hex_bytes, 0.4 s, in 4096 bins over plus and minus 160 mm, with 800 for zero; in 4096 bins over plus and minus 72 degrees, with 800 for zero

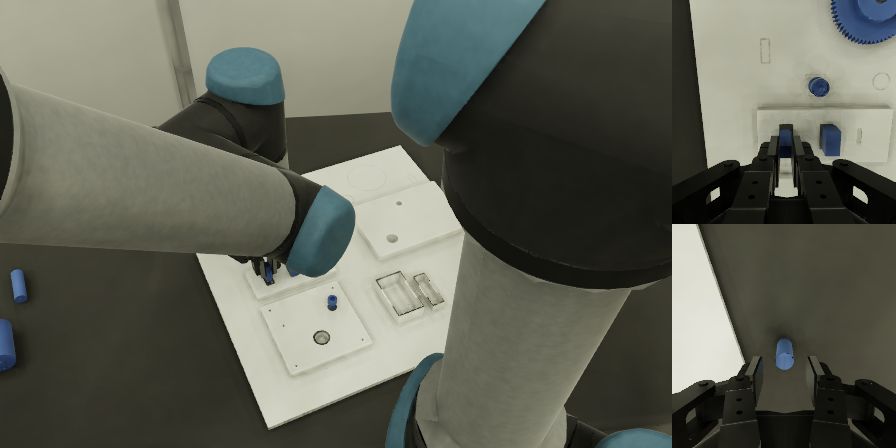R 310 620 535, 0 100 0, 99 0 17, 34. L -88 648 546, 0 100 0, 91 0 42, 9. Camera 700, 1 72 69, 100 -1 0

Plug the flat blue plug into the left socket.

80080080080080080098F80680C830800800800FFD
